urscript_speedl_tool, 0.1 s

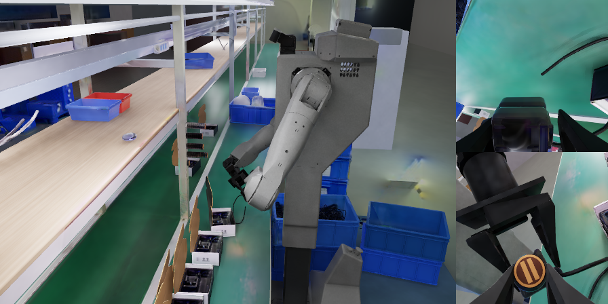R 85 858 1823, 34 20 -92, -79 59 -16, 28. L 108 892 1793, -12 77 62, -75 34 -56, 50. Camera 1019, 0 34 94, 100 0 0

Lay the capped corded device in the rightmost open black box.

speedl(in_tool([-0.019, 0.000, 0.021, 0.00, 0.00, 0.00]), a=5) # right
rq_move(190) # right
speedl(in_tool([0.000, 0.000, 0.000, -0.01, -0.02, 0.00]), a=5) # left
rq_move(228) # left
